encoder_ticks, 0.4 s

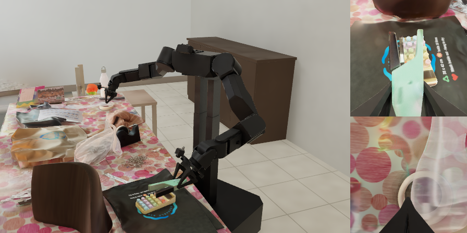R joints 52 49 -59 -62 -61 35 51, 166 -748 52, 38 -18 -91, -41 -91 1, 0. L joints 37 -42 -23 61 46 -24 -40, 712 391 99, 73 -27 -63, -36 -93 -1, 42. Torso joints 80. Base. Camera 1556 1134 778, -70 -63 -34, -67 75 0
2644,2606,1374,1341,1359,2446,2630,0,2472,1572,1782,2745,2577,1770,1594,42,80,0,0,2048

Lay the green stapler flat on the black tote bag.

2644,2606,1374,1341,1359,2446,2630,0,2527,1593,1761,2602,2540,1737,1660,0,80,0,0,2049
